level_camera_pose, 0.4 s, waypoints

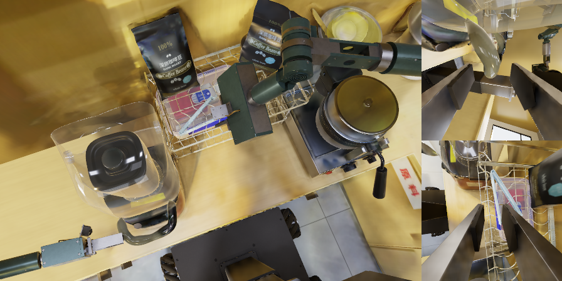R 21 696 262, -41 91 6, -26 -18 95, 22. L -233 811 -16, 93 26 25, 25 -97 7, 47. Camera 1070, 0 96 29, 100 0 0
R505674316459591506474482595022 L442703246593526525525403507047

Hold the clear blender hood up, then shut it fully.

R505674315458591506474482595022 L448705247593526525525403507046
